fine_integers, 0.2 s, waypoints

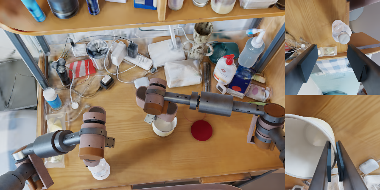R 430 -41 75, -1 0 -100, 59 81 -1, 7. L 288 163 270, 3 13 -99, -99 16 -1, 47. Camera 37 39 1306, 36 -3 -93, -9 -100 0
42959,-4060,7475,-9710,-29823,99,677,28791,16279,26988,-19691,23080,1253,4655

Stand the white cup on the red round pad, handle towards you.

42958,-3974,7493,-9707,-29814,60,0,28796,16261,27004,-19702,23071,1237,4535
